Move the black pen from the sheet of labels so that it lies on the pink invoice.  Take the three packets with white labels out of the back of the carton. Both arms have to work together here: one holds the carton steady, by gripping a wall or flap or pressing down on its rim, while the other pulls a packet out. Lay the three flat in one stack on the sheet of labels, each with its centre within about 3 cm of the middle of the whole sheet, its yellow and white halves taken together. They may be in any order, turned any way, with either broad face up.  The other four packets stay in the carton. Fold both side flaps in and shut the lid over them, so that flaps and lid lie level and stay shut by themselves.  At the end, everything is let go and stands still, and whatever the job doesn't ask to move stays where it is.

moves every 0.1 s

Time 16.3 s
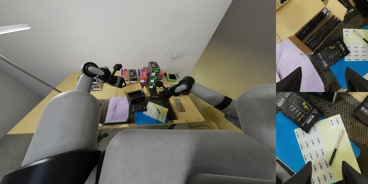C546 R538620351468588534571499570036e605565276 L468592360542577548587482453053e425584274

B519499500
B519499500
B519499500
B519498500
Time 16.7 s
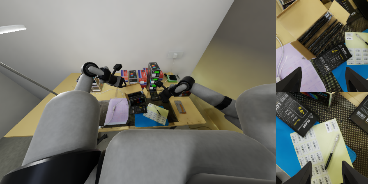C546 R544621350468588534572499569036e610566274 L474593360542577548586482452053e430585274

B519498500
B519498500
B519499500
B520499500
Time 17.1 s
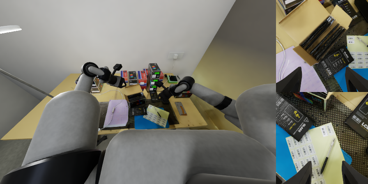C546 R544624351468588534571499570036e610569276 L474596360542577548586482453053e430588274

B520499500
B520499500
B519499500
B519498500
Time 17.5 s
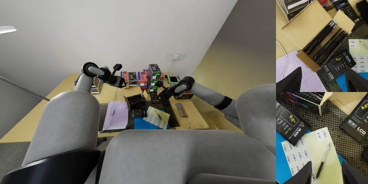C546 R544622349468588534572499569036e610567273 L474594358542577548586482452053e430586273

B519498500
B519498500
B519499500
B519499500
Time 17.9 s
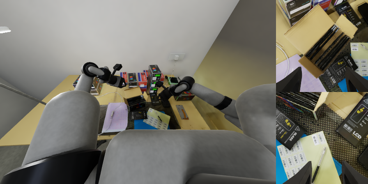C547 R538621350467588534571499571036e606566276 L468593358541577549587482454053e426585272

B519499500
B519499500
B519498500
B519498500
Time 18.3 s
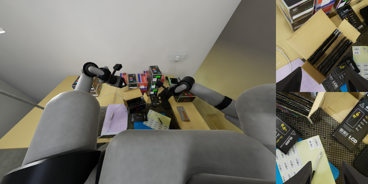C547 R541620351468588534571499570036e608565276 L471592359542577548587482454053e428584273

B514498500
B510499500
B505499500
hold
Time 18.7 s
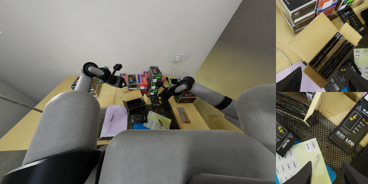C546 R544622350468588534572499570036e610568274 L474594358542577548586482453053e430586273

hold
hold
R502511492500504500500
R505524485500507500500
R504534476498509501500
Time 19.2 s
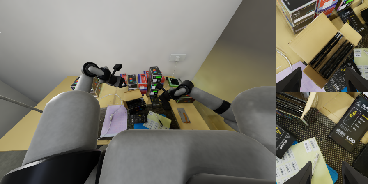C546 R545628347470588537576498565036e610571270 L474594358542577548586482453053e430586273

R504524482498506500500
R503521485499506501500
R505523486501508500500e496522478
R506533477499509500500e493529471
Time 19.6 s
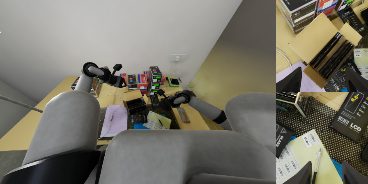C546 R547636342473588540582499558036e610577264 L474594358542577548586482453053e430586273

R502526480498506500500
R501522484499506501500
R505521488502508500500
R504531478499508500500
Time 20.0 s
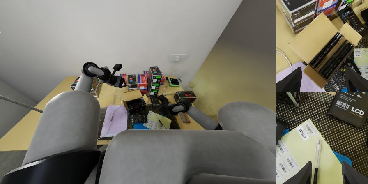C546 R549648335478588543588499548036e605589252 L474594358542577548586482453053e430586273

R499525478497506501500
R502517487499505500500e484518476
R504512493501505500500
R500515488499504501500
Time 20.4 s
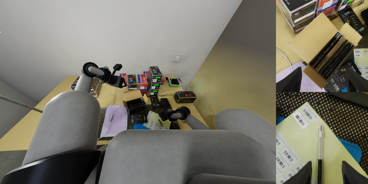C546 R550656329481588543591499541036e599596243 L474594358542577548586482453053e430586273

R500513489499504501500
R502509494500503500500e484513482
R503508495500503499500e481514481
R498507493
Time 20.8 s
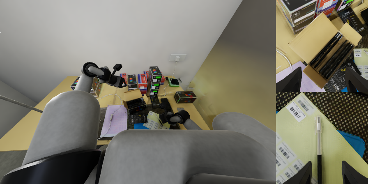C546 R552660327484589544593499537036e595600237 L474594358542577548586482453053e430586273

R497506494500502501500
R500505495e487507487
R500506495500502500500e484509485
R499504495
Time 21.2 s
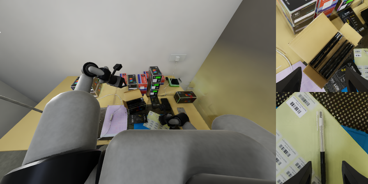C546 R551663325484588544594499535036e591602234 L474594358542577548586482453053e430586273

R499501498
hold
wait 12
R500501501500500500491
R499504502500500501491
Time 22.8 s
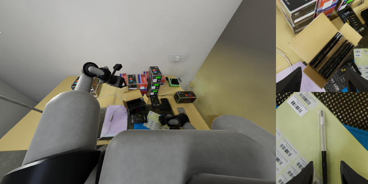C546 R551663325484588544594500535029e590603233 L474594358542577548586482453053e430586273

R498506503
R499505502e489505497
R497503503e486506497
R495506501
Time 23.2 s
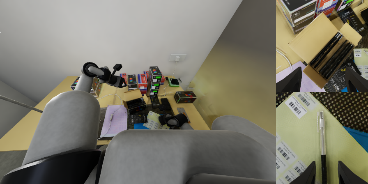C546 R551665326484588544594500535026e587604233 L474594358542577548586482453053e430586273

R497507501
R498506501
R496503503
R496504504e491504501
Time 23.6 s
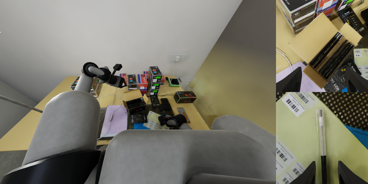C546 R551668327484588544594499535026e586605233 L474594358542577548586482453053e430586273

R496506504e490504500
R496505501
R497506500
R496506502
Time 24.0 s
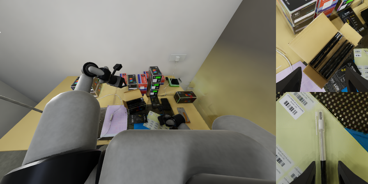C546 R550670327484589544594500534026e583606233 L474594358542577548586482453053e430586273

R496505502
R497503505
R496504506
R496503504e493502502
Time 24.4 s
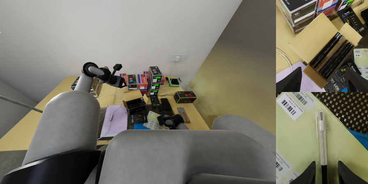C546 R550672329484588544594500535026e583606234 L474594358542577548586482453053e430586273

R497502503e493502500
R497503501
R498505498
R499505498
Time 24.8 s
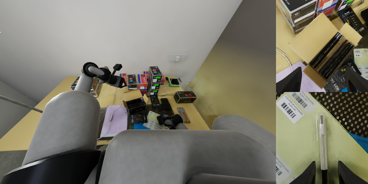C546 R549672329484588544594500535026e581607234 L474594358542577548586482453053e430586273

R499504498
R499504498
R499505498
R499505498
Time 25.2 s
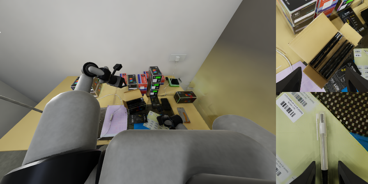C546 R549673329484588545594500535026e581607234 L474594358542577548586482453053e430586273

R500500500
hold
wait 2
R499499499
R499497499
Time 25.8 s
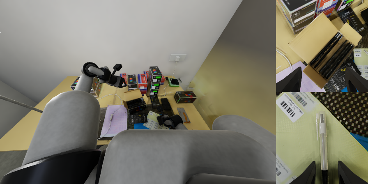C546 R549673329484588544594500535026e581607234 L474594358542577548586482453053e430586273

R500498500500500500474
R500498500501500500474
R499498501501500500488
R499499500501500500493
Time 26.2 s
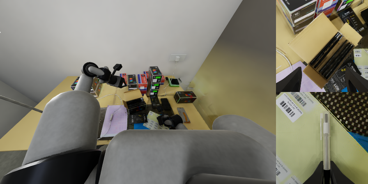C546 R549673329484588544594500535008e581607234 L474594358542577548586482453053e430586273

R499498501501500500493
R499498501501500500493
hold
hold
hold
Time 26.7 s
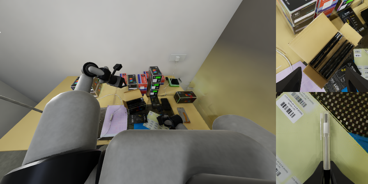C546 R549673329484588545594500535008e581607234 L474594358542577548586482453053e430586273

hold
R490482499
R481466497
R470470497500497501493
R467483496499494501493
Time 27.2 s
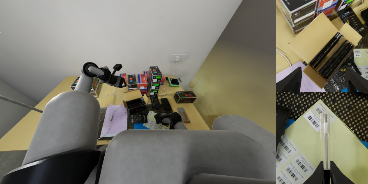C546 R540663328482588544593500538008e579608234 L474594358542577548586482453053e430586273

R473491496499494500493
R475492500501493499493
R470495500501491499493
R466498497499490499493
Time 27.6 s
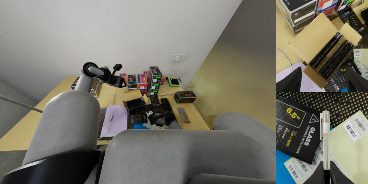C546 R526661326475588541587502549008e578608238 L474594358542577548586482453053e430586273

R483499500500495498493e492502508
R482498502501494498493e491502508
R472500497499492499493
R461499493498490501493
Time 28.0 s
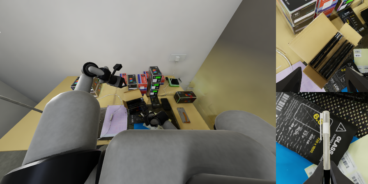C546 R517661324473588539583500556008e575609241 L474594358542577548586482453053e430586273

R480498501500494500493
R481499501500494499493
R473501498500493498493
R462500494500491500493
